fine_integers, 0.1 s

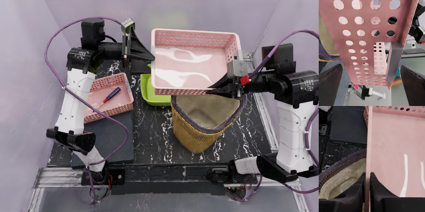R 170 -124 455, 10 95 -29, 93 1 37, 6. L 264 61 480, 3 -99 -13, -28 -13 95, 91. Camera -181 25 951, 51 1 -86, -1 -100 -2
17023,-12368,45531,-12747,-17035,-13554,569,26359,6133,48037,16913,-2150,2389,9143

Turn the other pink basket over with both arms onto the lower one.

17036,-12369,45536,-12740,-17044,-13559,0,26459,6108,47474,16831,-2143,2538,9219
